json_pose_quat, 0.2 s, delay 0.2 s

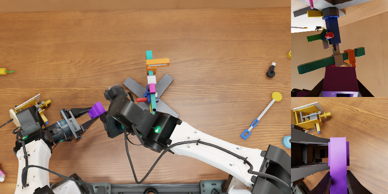R 221 151 188, 31 68 -67, 50 -71 -49, 16. L 239 192 159, 52 -81 -25, 85 50 16, 30. Camera 21 36 913, 34 -1 -94, -2 -100 0
{"right": {"position": [0.221, 0.151, 0.188], "rotation": [0.327, -0.893, -0.191, -0.243], "gripper": 0.016}, "left": {"position": [0.239, 0.192, 0.159], "rotation": [0.559, 0.435, 0.661, -0.247], "gripper": 0.030}}

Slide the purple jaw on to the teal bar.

{"right": {"rotation": [0.328, -0.893, -0.191, -0.243], "gripper": 0.000}, "left": {"gripper": 0.043}}
